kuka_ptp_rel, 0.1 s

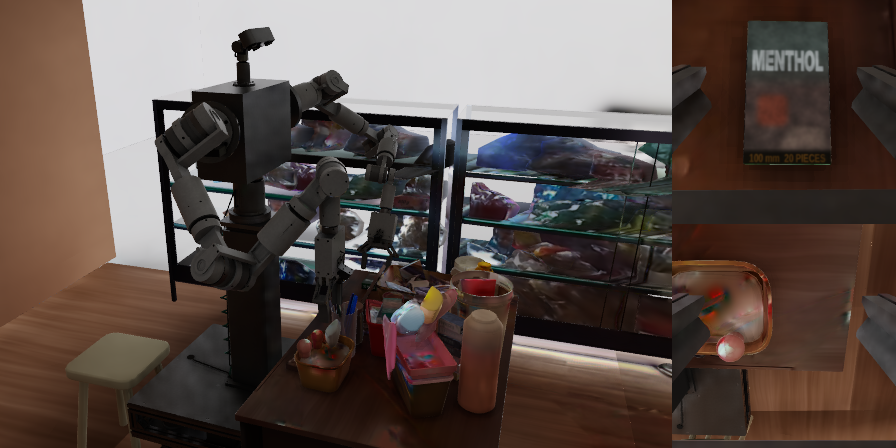R joints 129 -52 -81 -99 52 138 27, 398 -471 257, 0 2 -100, 1 -100 -2, 74. L joints 59 47 -17 -109 -51 40 12, 303 225 53, -1 -52 -85, -100 -1 1, 73. Camera 849 -1678 947, -32 88 -34, 94 34 0

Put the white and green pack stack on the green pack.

L: PTP_REL {A1 -3.60, A2 0.92, A3 -0.54, A4 -0.63, A5 -1.16, A6 4.96, A7 -2.90}
L: GRIP(74.1)
